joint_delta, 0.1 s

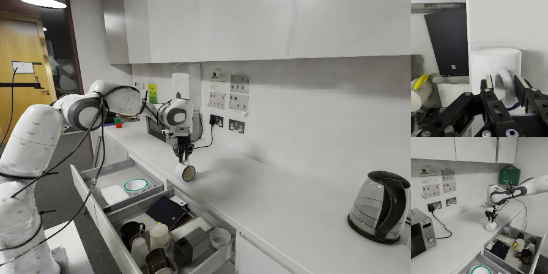R joints 0 28 6 -84 -2 112 97, 690 59 106, -1 1 -100, 100 -1 -1, 31. Camera 82 -775 580, 64 70 -31, 74 -67 2

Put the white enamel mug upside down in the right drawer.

R582507459514349464594499
